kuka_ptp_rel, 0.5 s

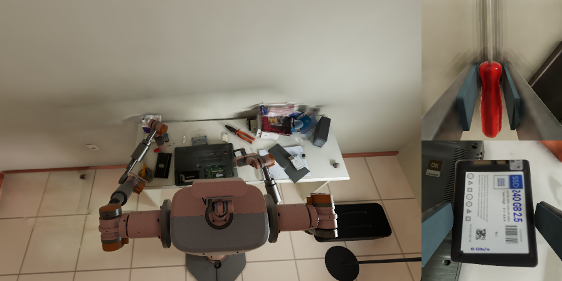R joints 109 -90 -108 -105 2 91 7, 449 -177 63, 53 12 -84, 22 -98 0, 73. L joints -124 -83 125 -74 -25 99 35, 564 324 12, 0 -1 -100, -92 -39 0, 20. Camera -156 27 1384, 48 -1 -87, -4 -100 -1

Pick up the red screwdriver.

R: PTP_REL {A1 9.86, A2 -3.91, A3 -9.54, A4 8.62, A5 16.11, A6 5.88, A7 -16.81}
R: GRIP(66.3)
L: PTP_REL {A1 -0.37, A2 -0.21, A3 -0.08, A4 0.42, A5 0.15, A6 0.22, A7 0.09}
L: GRIP(0.0)
